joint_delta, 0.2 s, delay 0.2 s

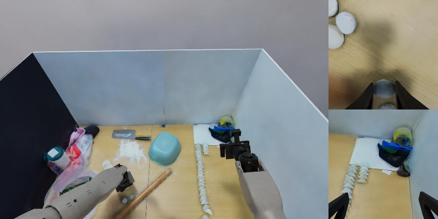R joints 6 -8 1 98 1 -41 0, 594 -277 290, 78 -7 -62, 3 -99 14, 89. L joints 26 38 -67 -64 119 18 -47, 481 286 34, 8 5 -100, 55 -84 0, 27. Torso joints -37. Base. Camera 157 61 1020, 68 0 -73, 0 -100 0

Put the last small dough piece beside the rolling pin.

L479513501469504475494498
